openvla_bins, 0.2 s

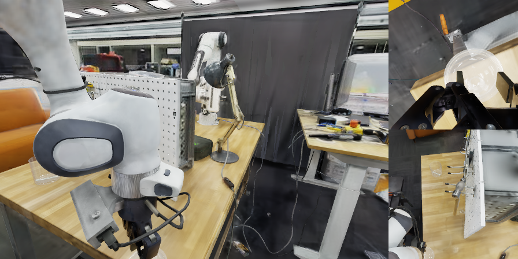R -118 267 413, -6 96 29, -64 -25 73, 46. Camera 433, 3 -96 -29

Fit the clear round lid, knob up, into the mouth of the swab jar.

128 131 129 128 128 128 135
